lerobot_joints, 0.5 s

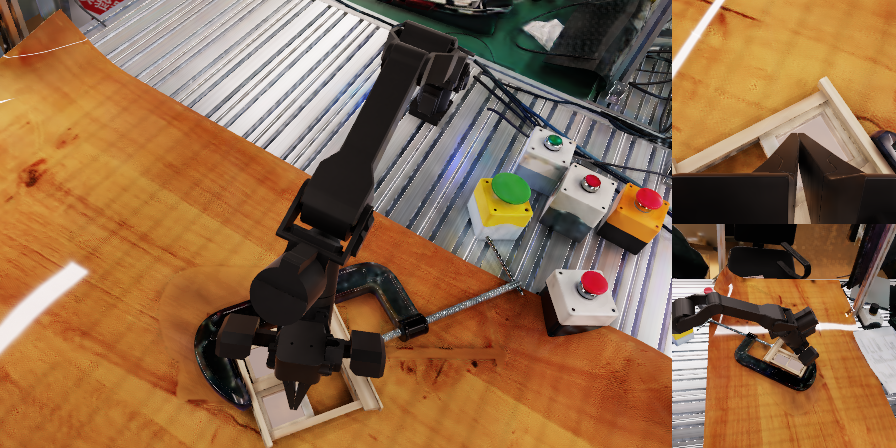R joints 5 144 120 -33 -12 -15, 607 86 36, 52 26 -81, 41 -91 -2, 0. Camera 824 176 691, -57 -22 -79, -50 86 12
{"j1.pos": 4.7, "j2.pos": 143.8, "j3.pos": 120.4, "j4.pos": -33.0, "j5.pos": -12.1, "j6.pos": -15.5, "grip.pos": 0}

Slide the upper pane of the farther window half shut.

{"j1.pos": 4.1, "j2.pos": 143.9, "j3.pos": 120.1, "j4.pos": -32.6, "j5.pos": -11.9, "j6.pos": -15.6, "grip.pos": 0}
